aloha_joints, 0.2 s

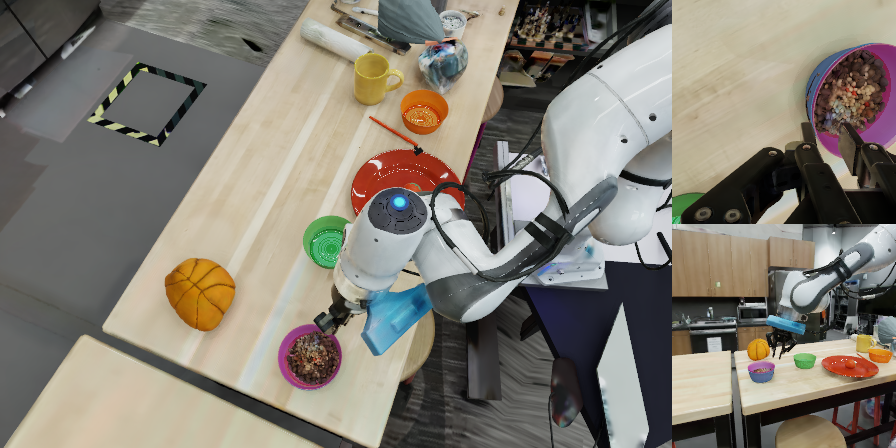R joints 0 -4 30 -130 8 142 68, 496 291 107, 19 18 -96, 68 69 26, 25. Camera 481 494 904, 4 -45 -89, -100 -7 -1
[-0.004, -0.073, 0.517, -2.273, 0.141, 2.483, 1.194, 0.28]

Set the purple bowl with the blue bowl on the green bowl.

[0.005, 0.034, 0.521, -2.289, 0.070, 2.593, 1.247, 0.27]
